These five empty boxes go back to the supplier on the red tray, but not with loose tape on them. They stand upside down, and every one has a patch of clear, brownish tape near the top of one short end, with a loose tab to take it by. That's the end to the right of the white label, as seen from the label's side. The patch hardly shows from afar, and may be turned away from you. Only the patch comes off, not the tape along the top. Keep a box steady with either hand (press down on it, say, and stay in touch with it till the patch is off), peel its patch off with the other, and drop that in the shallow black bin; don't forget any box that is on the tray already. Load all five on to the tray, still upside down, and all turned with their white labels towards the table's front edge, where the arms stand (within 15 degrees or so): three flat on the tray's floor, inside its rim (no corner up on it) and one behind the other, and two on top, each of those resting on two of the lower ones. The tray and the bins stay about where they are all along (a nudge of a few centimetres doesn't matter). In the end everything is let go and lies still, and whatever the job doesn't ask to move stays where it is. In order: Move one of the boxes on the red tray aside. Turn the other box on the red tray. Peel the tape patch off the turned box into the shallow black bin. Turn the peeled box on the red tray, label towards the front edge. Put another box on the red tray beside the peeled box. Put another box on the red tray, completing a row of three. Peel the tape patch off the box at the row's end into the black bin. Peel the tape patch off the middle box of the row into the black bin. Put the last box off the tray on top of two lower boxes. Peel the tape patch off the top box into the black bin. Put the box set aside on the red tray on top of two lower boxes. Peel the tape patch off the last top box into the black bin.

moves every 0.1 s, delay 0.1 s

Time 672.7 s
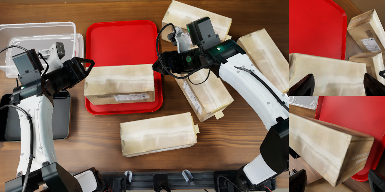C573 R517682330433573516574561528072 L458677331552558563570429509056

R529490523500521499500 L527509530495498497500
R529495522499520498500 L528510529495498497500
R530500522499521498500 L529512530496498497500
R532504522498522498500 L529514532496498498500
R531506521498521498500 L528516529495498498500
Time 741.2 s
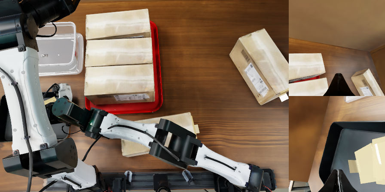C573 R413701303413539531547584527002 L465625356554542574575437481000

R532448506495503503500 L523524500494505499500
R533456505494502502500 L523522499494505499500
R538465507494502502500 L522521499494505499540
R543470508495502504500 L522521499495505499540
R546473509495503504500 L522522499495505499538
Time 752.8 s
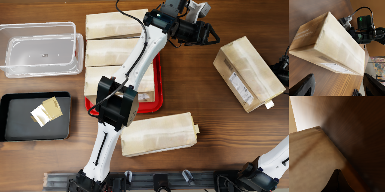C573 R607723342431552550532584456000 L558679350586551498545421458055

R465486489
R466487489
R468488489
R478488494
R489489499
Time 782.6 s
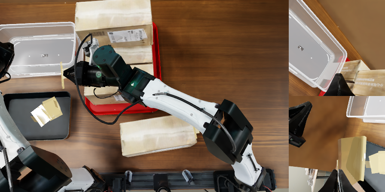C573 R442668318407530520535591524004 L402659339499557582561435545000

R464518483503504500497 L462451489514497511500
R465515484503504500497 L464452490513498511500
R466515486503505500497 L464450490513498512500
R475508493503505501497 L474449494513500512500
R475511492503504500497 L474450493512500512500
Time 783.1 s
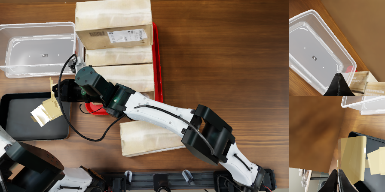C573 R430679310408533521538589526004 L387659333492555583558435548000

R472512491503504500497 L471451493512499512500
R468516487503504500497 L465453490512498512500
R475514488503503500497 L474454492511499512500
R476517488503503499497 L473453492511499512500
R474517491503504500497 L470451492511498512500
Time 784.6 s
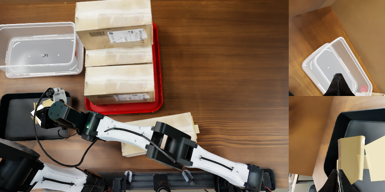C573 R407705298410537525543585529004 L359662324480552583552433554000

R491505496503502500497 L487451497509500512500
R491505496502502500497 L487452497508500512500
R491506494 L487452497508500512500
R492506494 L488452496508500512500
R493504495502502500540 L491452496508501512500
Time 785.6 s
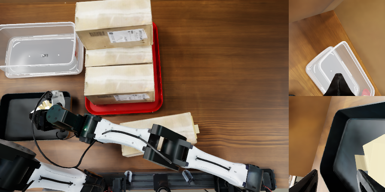C573 R405708297411537526544585530046 L354662323478551583551433554000

R496500497 L497456498507501510500
R498501498 L500466498505501508500
L502476498503501506500
L503482499502501504500
L503486499502500503500
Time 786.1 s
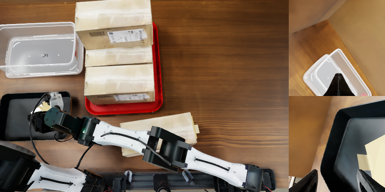C573 R404708296411536528544584531046 L353653323476545586556435550000

L502492498
L501498499
L500504499
L499507500
L499507500
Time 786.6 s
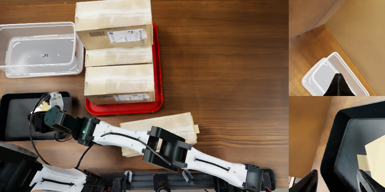C573 R404708296411536528544584531046 L353649322474542587559436549000

L499507500
L499507500
L499507500
L499507500
L499507500
L499507500
R508487501500499501500 L513511495497502497500
R516475501500498501500 L527515490496505496500
R519469499 L532510488496506497500
R525448500500497503515 L536496487498508502540
R530434500501497505515 L539490486499510505540
R536433499501497505507 L542494484498511505540
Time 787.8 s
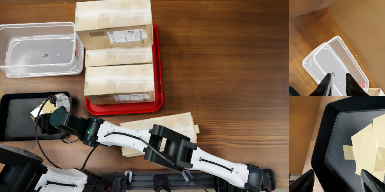C573 R411710295413542526549582530057 L363657318482550585555433551028

R526447499501498505500 L530494490499509505532
R528458497501497503500 L529497490499510504522
R534466494500497501500 L534501489499511503506
R542466493500497500500 L541503486498512503500
R530461497501498503500 L530497491500510505500
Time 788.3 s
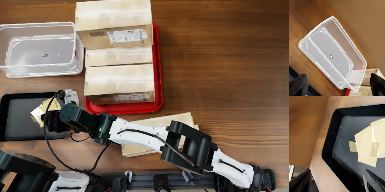C573 R423699293413544524550581530061 L376660313492554584558434548071

R531458497501497504500 L530495491500510505500
R537464494500497503500 L535499489499511504500
R545469493500497501500 L541503487498512503500
R534471495500497502500 L530498491500510504500
R534470494500497502500 L530498492501511504500
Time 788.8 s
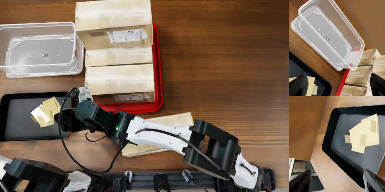C573 R436691292414545523551581531061 L389662307501558582563436544071

R539473492500497500500 L534502490500512503500
R547475491499497499500 L541504487499513503500
R535475494500497501500 L530499492500510504500
R535474494500497502500 L530499492500510505500
R540479491500496500500 L534503490499511503500
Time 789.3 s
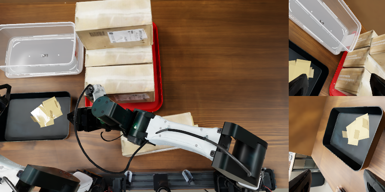C573 R448685291414547521552580531061 L401665302510561579566437540071

R548480489500496499500 L541507487498512502500
R535479492500497501500 L529503492500510504500
R535482492500497502500 L529503492500511504500
R541492490500496500500 L535506491498512503500
R550498489499496498500 L541509488497513502500
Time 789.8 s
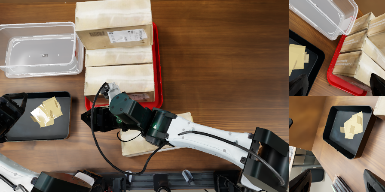C573 R462680289415549519553579532061 L413668297518563575569437536071

R537494491500497500500 L530505492499511504500
R536491490500496501500 L529505491499511504500
R541495488500496500500 L534507490498511502500
R549497488499496499500 L542509487497513502500
R535495490500497501500 L530505491499510503500
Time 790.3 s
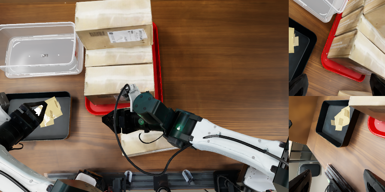C573 R477680287417553517555577532061 L426671292527566570572438531071

R534495489500496501500 L529506491499510503500
R540500488499496500500 L533509489498511501500
R548501487499496499500 L541511485497513500500
R534498489500496501500 L529507490498510502500
R533498487500495501500 L528507490499510502500
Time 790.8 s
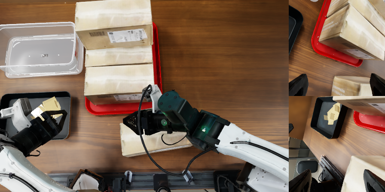C573 R492680286418555516557576532061 L439674286534568564574438526071

R538503486499495500500 L533509488498511501500
R547504486499495499500 L540511485497512500500
R532500488501495501500 L528507489498510501500
R531500487501495502500 L527507489498509501500
R536504486500494500500 L531509488497510500500
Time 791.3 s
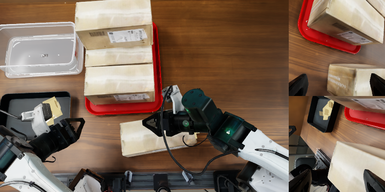C573 R506679284419557514558575533061 L451678282540570559577439520071

R544505486499495499500 L538510485496511499500
R542500486501494501500 L538509485496510499500
R542499485502493501500 L538510485496509498500
R541500485502492501500 L536510485495508498500
R537500486503492502500 L535509486495507498500
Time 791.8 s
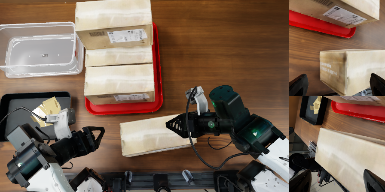C573 R524680282422562512562572530061 L466681276548572550580441509071

R531497487504491503500 L530508488495505498500
R524494488505491504500 L526507489494502497500
R518491491507491505500 L521507490493500497500
R511488495508492505500 L515506492493499497500
R507490496508493505500 L511505494494499498500
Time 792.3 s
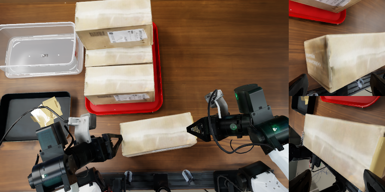C573 R538683279424565507564571529061 L478684272553573543580440502071

R505494496506495505500 L509504496496499499500
R505497495504496504500 L509503496497500499500
R505499495503496504500 L508503495497500499500
R505500495503497504500 L507503496497500499500
R504500495503497504500 L508503496
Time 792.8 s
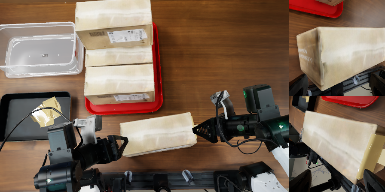C573 R542682279424564508563570535061 L482685270555573540579438504071

R504501494502497503500 L507503497498501500500
R501501494501497503500 L504502497
R499500495501498504500 L501502499
R498499495501499504500 L501502499
R498499495500499504500
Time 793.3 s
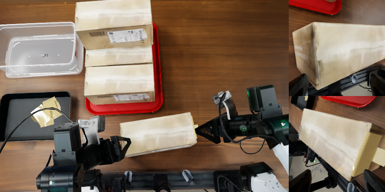C573 R544683279424565507562569537061 L483685269556573539578438505071

R498499495499499504500
R498499495499499504500
R498500495499500503500
R499501495
R500502496
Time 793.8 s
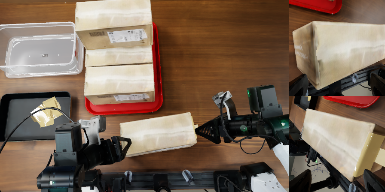C573 R543683278422563507560570538061 L484685269556574538578438504071

R500501498
hold
hold
hold
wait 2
R497514506501500499500 L501511506
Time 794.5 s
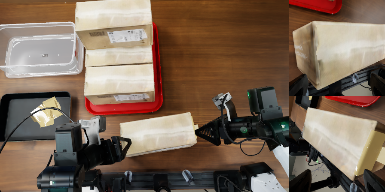C573 R543683277422562506559571537061 L484686269556574538579438504071

R493527512503500499500 L503523512498500500500
R491536513 L503531512496500500500
R493539505498500497500 L502534506495499500500
R497540501497500497500 L501534501497499500500
R494526498498501497500 L506523499
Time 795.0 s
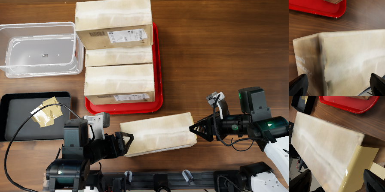C573 R541694282421560510558570541061 L485695274556573539579438502071

R489511497501500498500 L511511499
R484494494500498503500 L517495499499501495500
R482486492499496507500 L519487497497502491500
R480481488497493510500 L523481493497506487500
R477475482496488515500 L529475490498511482500
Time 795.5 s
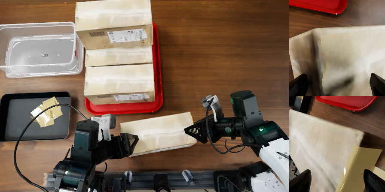C573 R538697282421561511559570540061 L488699274557573538579438500071

R479463482497488514500 L526466490498511484500
R482452484498490512500 L523456490497510486500
R478435489498490512500 L522436496499511484500
R475424497499490512500 L521420504503511483500
R470420505500491512500 L516415515504510482500
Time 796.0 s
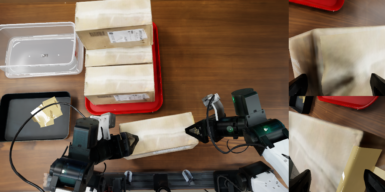C573 R537690281422562509561571536062 L488692273556575535579439504071

R467421510500491512500 L513414523506509482500
R466422511499491511500 L511416527506508482500
R466423509498491511500 L511416528506508483500
R464426510498491510500 L510420529506507483500
R463431511498492510500 L508424532507506483500
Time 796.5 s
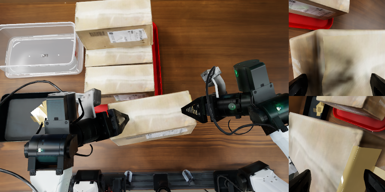C573 R532665291422562511561570536062 L482667284554575537578439509071

R461448513499492510500 L507443533507506483500
R461465514500492510500 L506459534507506484500
R460476514499491509500 L506471533506506485500
R459479515499491509500 L505476534505505485500
R458480516500491509500 L503476536506504486500
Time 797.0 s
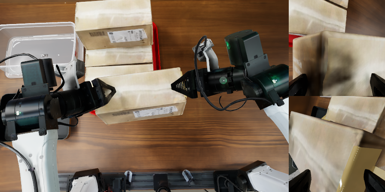C573 R524654304423562513562571534062 L474657300552575541578439514071

R458481515500492508500 L503478537505503486500
R463482507500491508500 L508478527505505486500
R463482507501492508500 L508479527505504486500
R460481511501492508500 L506478531505504486500
R456482516501492508500 L502479538505503487500
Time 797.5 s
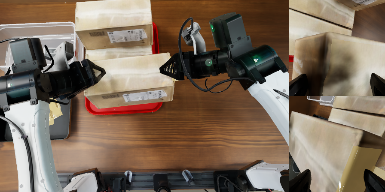C573 R517654315423562515563571533062 L467657313549575544577439518071

R462485508501491507500 L508481528504504487500
R462487507501491507500 L508483528505504487500
R460486510501491506500 L506483531505503488500
R457488516501492506500 L502485539504502488500
R462491507500491506500 L507487529503503488500
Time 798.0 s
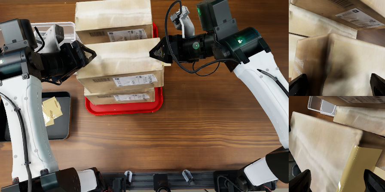C573 R511653327423561517563571532062 L460657326547575547577439521071

R469497508501493505500 L507493527503502490500
R473499515502494505500 L504497528504501492500
R475501520503495504500 L501500530503501493500
R480509513502496503500 L502509519501501493500
R486512505502497503500 L504512510502501493500
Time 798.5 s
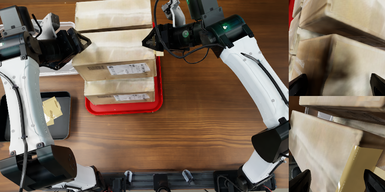C573 R506657337423561517563571531062 L455661337544575549577440522071

R489508498502497503500 L506508502501501493500
R493508495499497501500 L506505498499501493500
R494501496500498500500 L503499499499500495500
R497495499501499500500 L497498499499499496500
R500493501502500500500 L493498500498498497500
